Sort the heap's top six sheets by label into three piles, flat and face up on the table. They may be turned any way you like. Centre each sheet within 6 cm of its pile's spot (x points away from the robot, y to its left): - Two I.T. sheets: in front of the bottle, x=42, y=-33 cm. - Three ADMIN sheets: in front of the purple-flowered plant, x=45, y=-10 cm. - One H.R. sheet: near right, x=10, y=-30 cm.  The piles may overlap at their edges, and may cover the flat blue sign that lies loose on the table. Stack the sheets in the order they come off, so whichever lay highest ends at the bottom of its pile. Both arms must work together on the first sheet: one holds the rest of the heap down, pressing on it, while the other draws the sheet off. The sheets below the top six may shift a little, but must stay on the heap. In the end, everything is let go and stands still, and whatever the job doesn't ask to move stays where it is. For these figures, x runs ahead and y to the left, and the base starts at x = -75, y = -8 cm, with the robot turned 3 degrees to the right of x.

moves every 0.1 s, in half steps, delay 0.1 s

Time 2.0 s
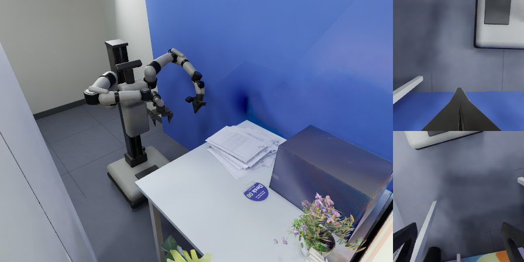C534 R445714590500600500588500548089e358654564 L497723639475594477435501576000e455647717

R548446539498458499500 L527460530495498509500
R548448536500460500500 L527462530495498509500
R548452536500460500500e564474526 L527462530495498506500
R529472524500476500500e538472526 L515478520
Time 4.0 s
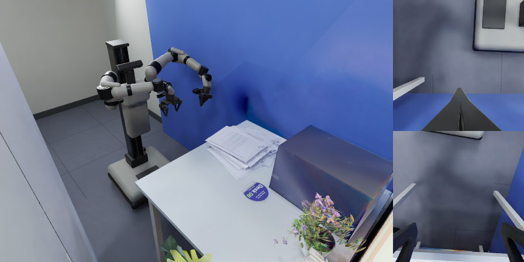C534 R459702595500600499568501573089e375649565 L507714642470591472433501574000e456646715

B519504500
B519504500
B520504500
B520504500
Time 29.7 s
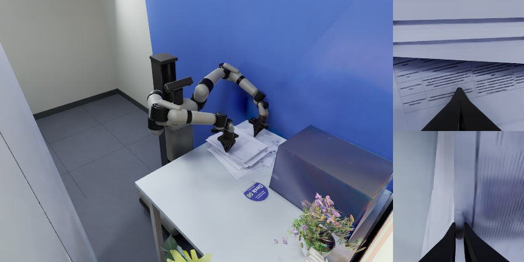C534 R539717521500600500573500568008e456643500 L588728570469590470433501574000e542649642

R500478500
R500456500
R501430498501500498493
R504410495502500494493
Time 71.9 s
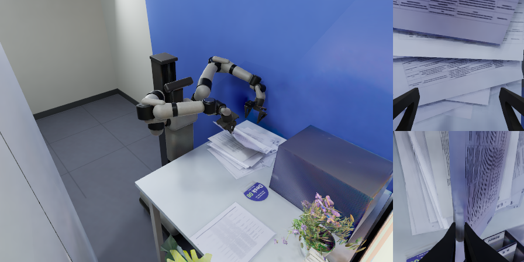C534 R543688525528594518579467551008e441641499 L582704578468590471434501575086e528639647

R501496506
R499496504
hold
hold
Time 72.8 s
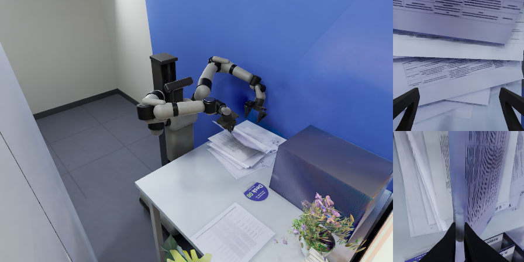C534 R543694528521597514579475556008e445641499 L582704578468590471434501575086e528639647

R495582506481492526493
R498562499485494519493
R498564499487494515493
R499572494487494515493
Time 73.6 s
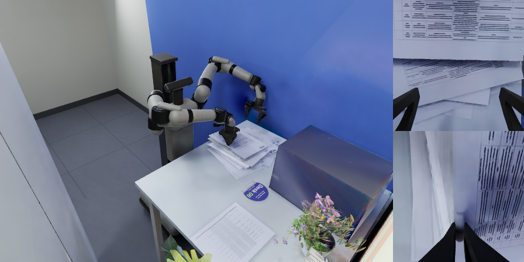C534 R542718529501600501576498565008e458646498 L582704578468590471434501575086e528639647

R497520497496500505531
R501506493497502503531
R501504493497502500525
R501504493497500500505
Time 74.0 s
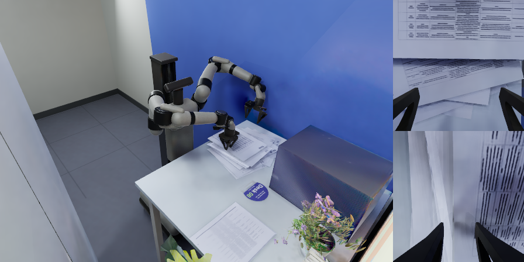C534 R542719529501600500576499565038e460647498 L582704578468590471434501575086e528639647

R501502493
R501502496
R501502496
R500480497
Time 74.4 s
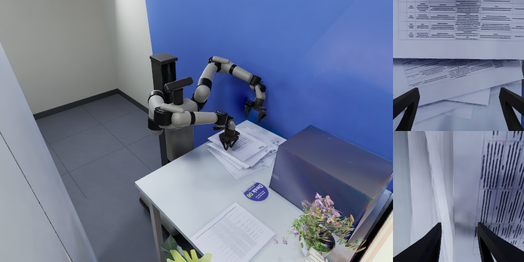C534 R542719529501600500576499565038e459646498 L582704578468590471434501575087e528639647

R498458499
R502438501
R503430500
R500458497
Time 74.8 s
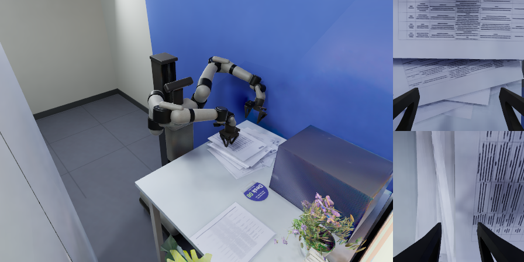C534 R542709529500600499576500565038e458644499 L582704578468590471434501575087e528639647

R500484497
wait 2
R497520500
R496536502502502501500
R496544502
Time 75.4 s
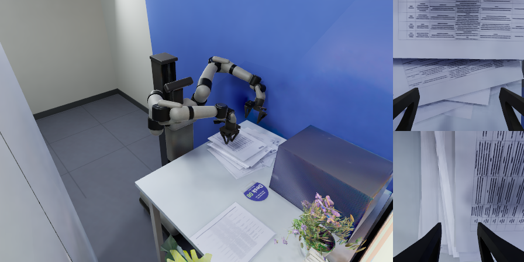C534 R542711527500600499577501564038e458644499 L582704578468590471434501575087e528639647

R498538506
R501530508
R501526508
R499522507e505500504
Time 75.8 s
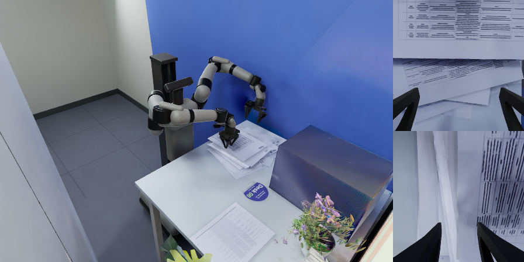C534 R542716528500600499577501564038e459645499 L582704578468590471434501575087e528639647

R499518507e505498504
R500516503
R502510504
R500514503
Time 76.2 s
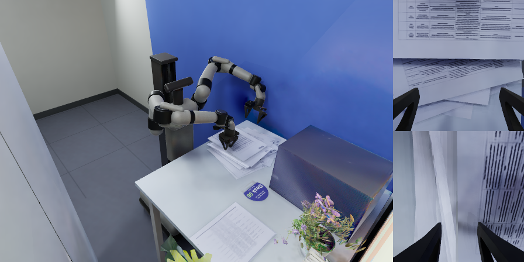C534 R541719528499600500577501564038e459646499 L582704578468590471434501575087e528639647

R502514504
R502512504
R502508504
R502506501
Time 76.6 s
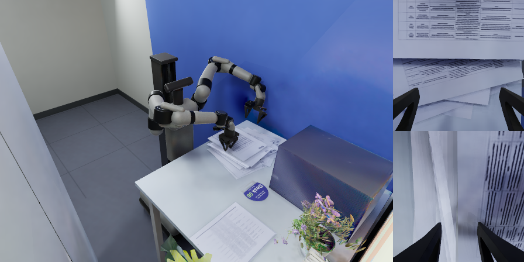C534 R541720528500600499577501564038e460646499 L582704578468590471434501575087e528639647

R502506501
R502506504
R502504504
R500502503
hold
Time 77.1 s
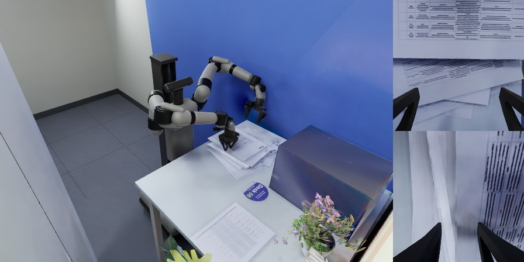C534 R542720528500600499577500564038e460646499 L582704578468590471434501575087e528639647

hold
R500502500
hold
R500502500500500500485
R500500500500500500485
R500500500500500500492
hold
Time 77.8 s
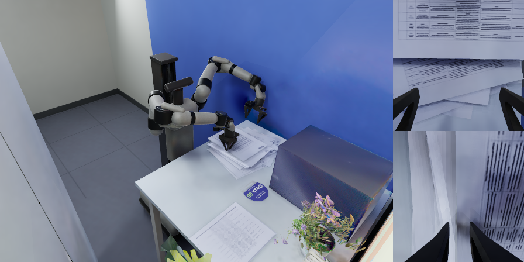C534 R542721528500600499577501564022e460646499 L582704578468590471434501575087e528639647

hold
hold
R500500500500500500479
R500500500500500500479
R500500500500500500491
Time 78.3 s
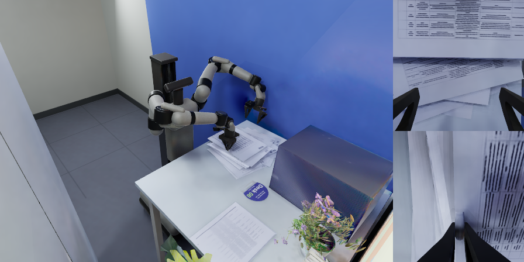C534 R542721528500600499577501564008e460646499 L582704578468590471434501575087e528639647

R500500500500500500493
R500500500500500500493
R500500500500500500493
R500478500
R500456500
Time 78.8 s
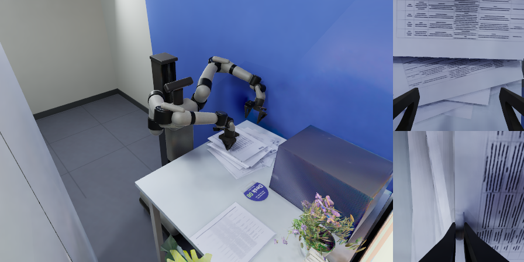C534 R541720529500600500577500564008e459645499 L582704578468590471434501575087e528639647

R500430500503500497493
R503410497502500494493
R502408491507506488493
R502408491512508482493
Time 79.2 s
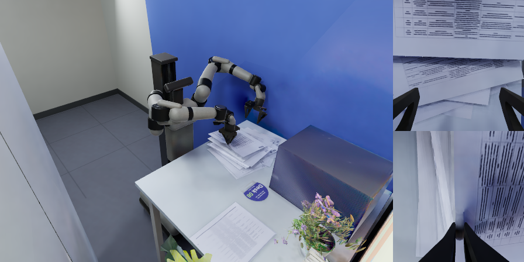C534 R542704528505600504579493561008e453642500 L582704578468590471434501575087e528639647

R502416488516510474493
R502424494517510473493
R501436493519510474493
R504438493519510474493
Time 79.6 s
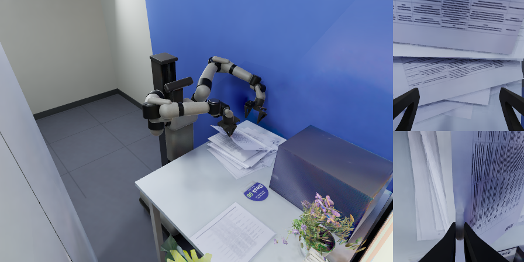C534 R543692526521597514580475554008e446640500 L582704578468590471434501575087e528639647

R500462497511506483493
R499482502504500493493
R498494506
R499496504
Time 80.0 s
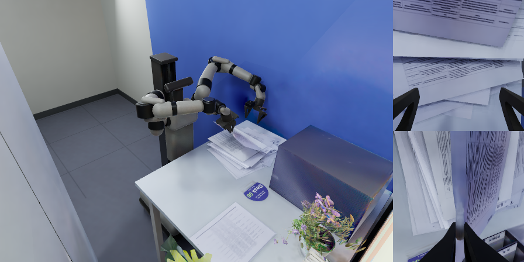C534 R543688525529594517580467550008e441639500 L582704578468590471434501575087e528639647

R499496504
R498496506
R499496504
R500496503
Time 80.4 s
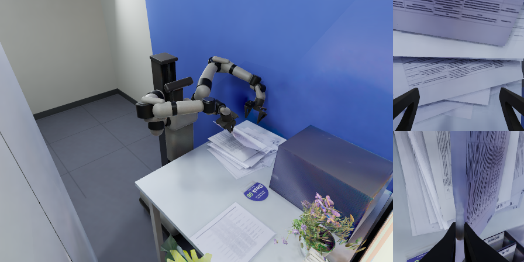C534 R543688526528594518579467551008e441639500 L582704578468590471434501575087e528639647

hold
hold
hold
R509466489505512491493
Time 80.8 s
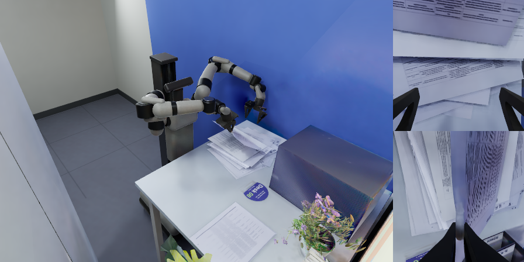C534 R543687526529594518579466551008e440639500 L582704578468590471434501575087e528639647

R518432478508524484493
R523414465509534479493
R523414462508534478493
R522428454508534478493
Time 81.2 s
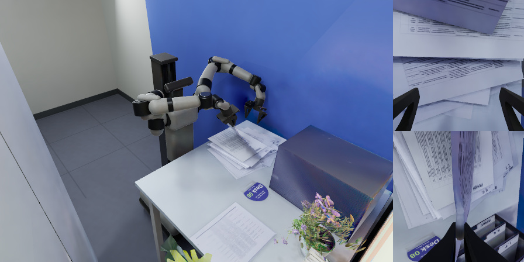C534 R547672521546587518581451532008e435637502 L582704578468590471434501575087e528639647

R523440449506536479493
R518464440505536481493
R513480430502536481493
R496492422501534486493
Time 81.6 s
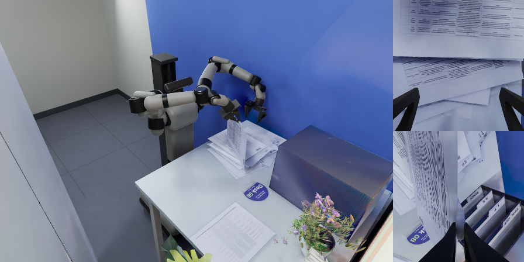C534 R551664510561579508578438510008e430635504 L582704578468590471434501575087e528639647

R482502424502530491493
R480498430499526492493
R477498427498526493493
R474502427498524493493e472510500
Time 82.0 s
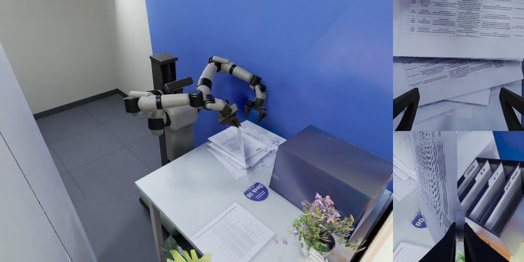C534 R548663498566575499575434498008e425636505 L582704578468590471434501575087e528639647

R472502423498524493493e471512497
R482506446500516497493
R480502445500518497493
R479500434498520496493
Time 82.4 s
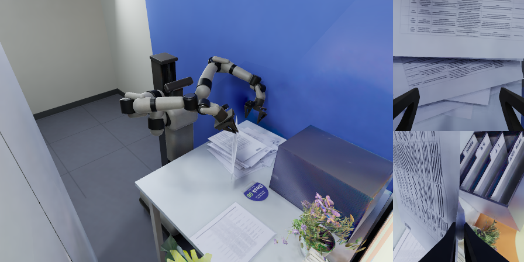C534 R544663487568573491572431489008e421637506 L582704578468590471434501575087e528639647

R473500419497524495493
R480506440500518497493
R482508439500518497493
R486506429498522496493
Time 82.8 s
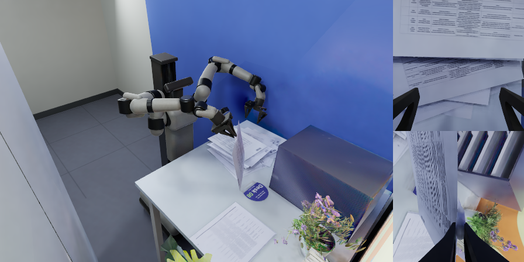C534 R541661477570569482567428483008e419638506 L582704578468590471434501575087e528639647

R481508412498528496493
R484510438498520499493
R501506442497520497493
R513504430497524495493
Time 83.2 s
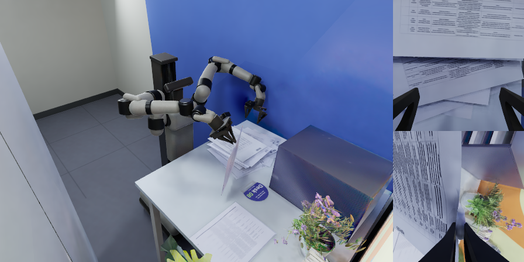C534 R539661464569567471561425474008e420639505 L582704578468590471434501575087e528639647

R518508424497526495493
R531512437497524495493
R545512441495524493493
R554514446497524495493
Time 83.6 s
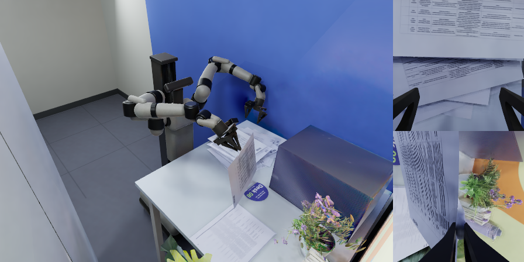C534 R546662448565562456551421465008e429640501 L582704578468590471434501575087e528639647

R534514468498514499493
R537508471497512497493
R544504453494518495493
R556512445494522495493
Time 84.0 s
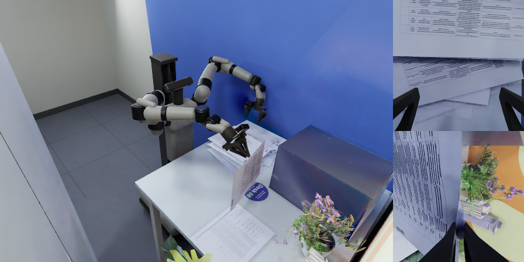C534 R553663440561558447544419462008e440642498 L582704578468590471434501575087e528639647

R537518474498512499493
R537514474498508499493e545524485
R541508456495512496493e558530486
R551520447495514496493
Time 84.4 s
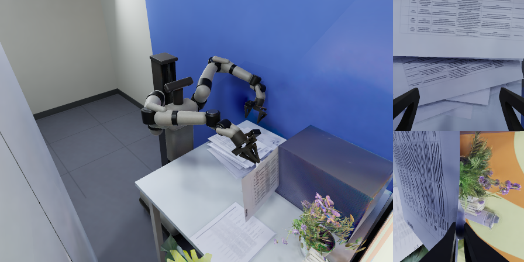C534 R561662433560554441538416462008e450646496 L582704578468590471434501575087e528639647

R552538452498510499493
R552534452497506497493
R545522457495502496493
R544532461497502497493
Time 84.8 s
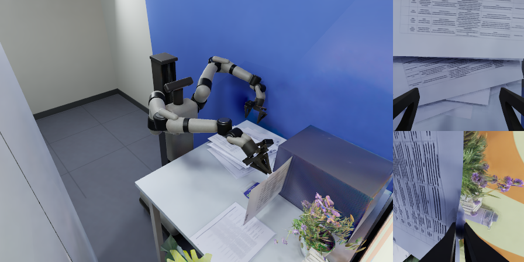C534 R569668423557552437535415461008e463652495 L582704578468590471434501575087e528639647

R547538458497502497493
R534532474
R504530511502500504493
R481522533503498505493
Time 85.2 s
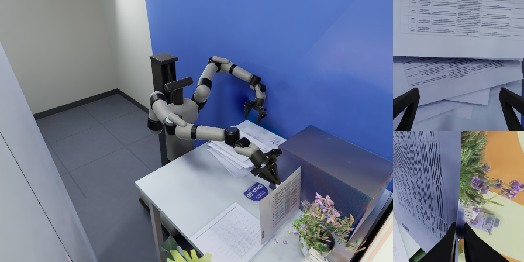C534 R574675419557552436535415461008e468656494 L582704578468590471434501575087e528639647

R459516544503500505493
R451510548505502504493
R456502541502502504493
R454502540502502504493
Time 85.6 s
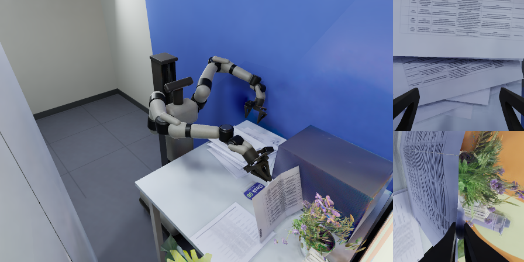C534 R568678428557555439537417459008e459654493 L582704578468590471434501575087e528639647

R446508541502502504493
R442514548502502507493
R461506525
R464508525502502504493e466496498
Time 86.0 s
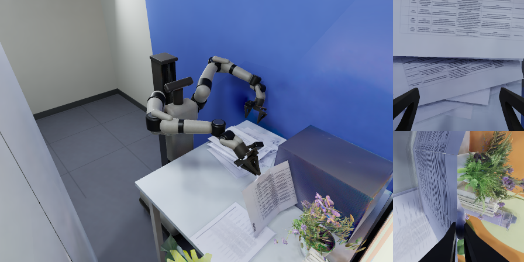C534 R559680437555558440539419457008e450650493 L582704578468590471434501575087e528639647

R457520537503502505493e458498497
R447530549505502507493
R462522528505502504493
R465534523505502507493
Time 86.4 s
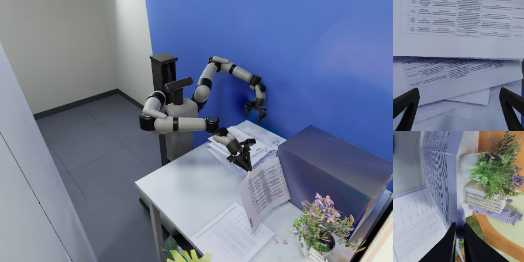C534 R552684446553561442541421455008e442649493 L582704578468590471434501575087e528639647

R463540529505502507493
R457556543506502508493
R470536524503502505493
R485544509503502505493
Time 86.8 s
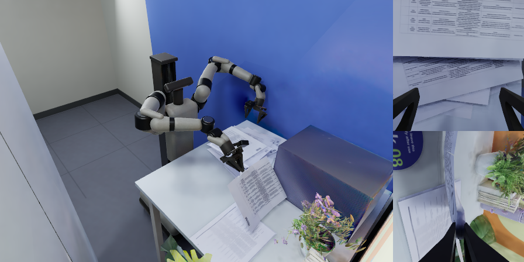C534 R546690452552564443543423452008e439650493 L582704578468590471434501575087e528639647

R490566502506502508493
R488592505510502510493
R492566506508500506493
R500558500506500505493
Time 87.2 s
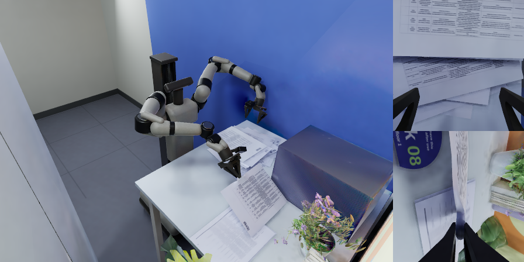C534 R545702451549569446546427449008e439653491 L582704578468590471434501575087e528639647

R504568495506500508493
R507580495508500509493
R510584485508500509493
R518574478506500508493
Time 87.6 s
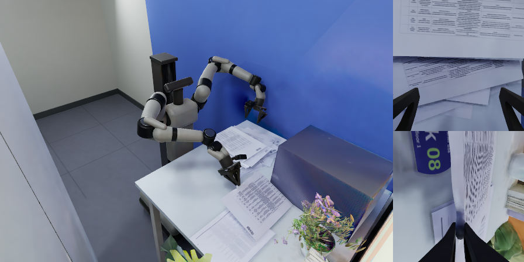C534 R546714450546573450548432445008e443658489 L582704578468590471434501575087e528639647

R514554483503500505493
R516552487503500505493
R522554479505500507493
R514542483503500505531
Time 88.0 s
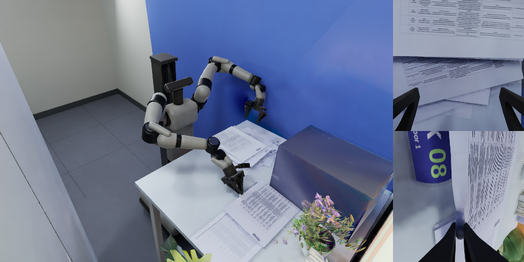C534 R550723445544575451549434444008e447663487 L582704578468590471434501575087e528639647

R504522498502500504531
R500506503500498503525
R500502503499498502506
hold
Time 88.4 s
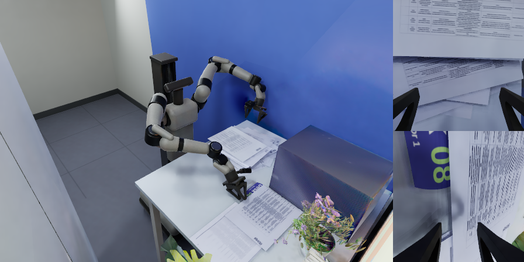C534 R551727445543576452550435443038e449666487 L582704578468590471434501575087e528639647

hold
hold
R490480510
R482460519
